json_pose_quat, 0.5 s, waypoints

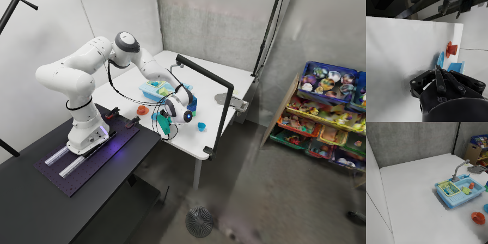R 381 -157 28, 21 78 -59, 16 57 80, 2. Camera -265 -733 848, 60 36 -71, 51 -86 -1
{"arm": {"position": [0.381, -0.157, 0.028], "rotation": [0.056, 0.121, 0.884, 0.447], "gripper": 0.002}}

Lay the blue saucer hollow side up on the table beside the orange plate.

{"arm": {"position": [0.385, -0.163, 0.026], "rotation": [0.061, 0.119, 0.883, 0.450], "gripper": 0.000}}
